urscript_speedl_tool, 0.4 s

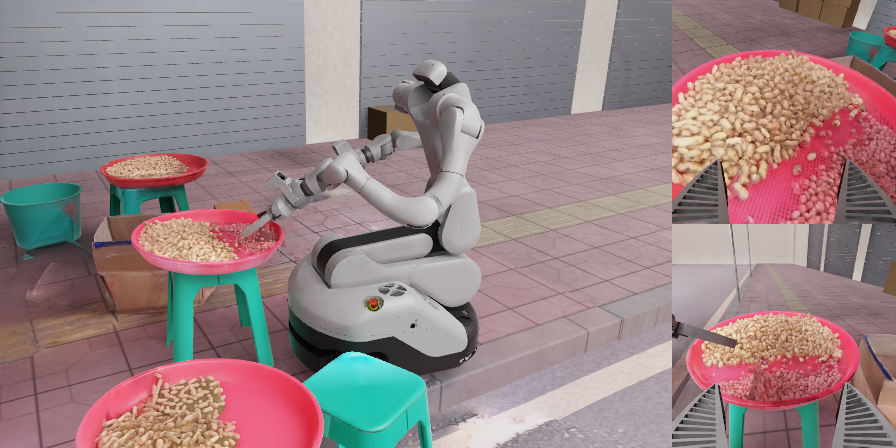R -108 609 2084, -87 35 -35, -37 -1 93, 119. L -275 673 1840, -76 59 27, 25 -12 96, 119. Camera 1231, 0 34 94, 100 0 0

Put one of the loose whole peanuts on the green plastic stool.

speedl(in_tool([0.000, 0.000, 0.000, 0.00, 0.00, 0.00]), a=5) # right
rq_move(2) # right
speedl(in_tool([0.015, -0.089, -0.001, 0.15, -0.10, 0.16]), a=5) # left
rq_move(2) # left
